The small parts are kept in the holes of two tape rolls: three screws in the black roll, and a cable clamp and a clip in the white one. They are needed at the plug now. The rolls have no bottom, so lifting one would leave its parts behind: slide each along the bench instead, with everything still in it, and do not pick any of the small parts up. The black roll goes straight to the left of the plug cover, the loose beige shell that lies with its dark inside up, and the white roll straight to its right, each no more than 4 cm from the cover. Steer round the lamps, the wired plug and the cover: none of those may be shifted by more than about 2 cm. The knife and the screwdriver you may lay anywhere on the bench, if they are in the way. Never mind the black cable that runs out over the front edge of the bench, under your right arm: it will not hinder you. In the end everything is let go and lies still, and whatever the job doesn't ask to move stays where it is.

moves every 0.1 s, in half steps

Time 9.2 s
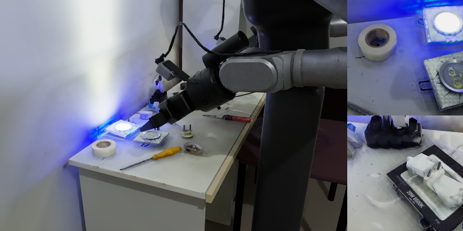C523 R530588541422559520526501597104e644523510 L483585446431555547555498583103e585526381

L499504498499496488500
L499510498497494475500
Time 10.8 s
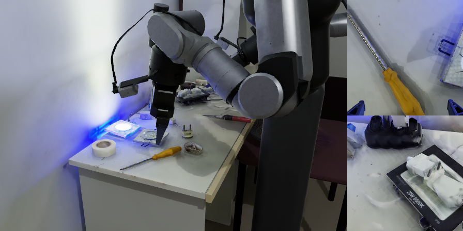C523 R530588541422559520526501597104e644523510 L486595445480597514495485599071e538550392

L515514507491470487492
L517512503489472491495
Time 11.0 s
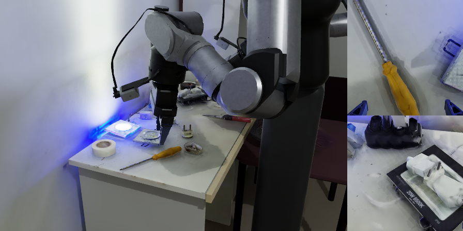C523 R530588541422559520526501597104e644523510 L488597446483598508482489598067e530548390

L522512504489472495493e425470472
L521512505490472500495
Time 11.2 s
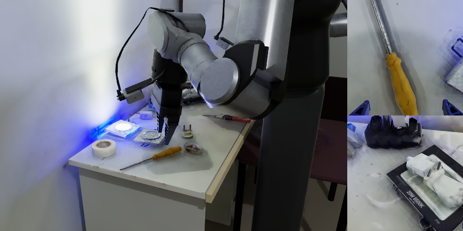C523 R530588541422559520526501597104e644523510 L490598446484599503470492595063e523545387

L515508504494484502500
L511506502495488503495
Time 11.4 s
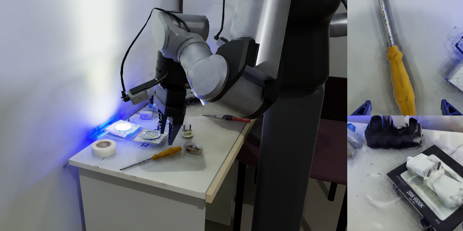C523 R530588541422559520526501597104e644523510 L491599447483599500465494593061e520544387

L514506503495482503495e461482495
L512506504495484503500e456480499
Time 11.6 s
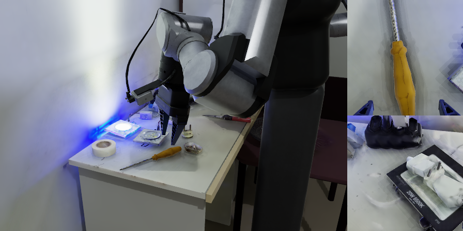C523 R530588541422559520526501597104e644523510 L492599447482598498459495591058e518543387

L509504503497490502500
L509504503497490502500
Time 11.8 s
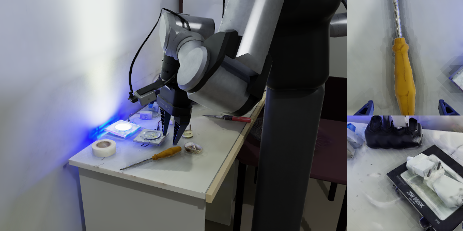C523 R530588541422559520526501597104e644523510 L493600448481598496454495589057e514541387

L511506505497486502500e466486507
L510506500497488502500e461482507
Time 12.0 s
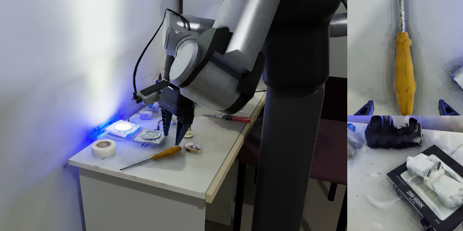C523 R530588541422559520526501597104e644523510 L494600448481598494450496587057e512540388

L507504500497492502500
hold
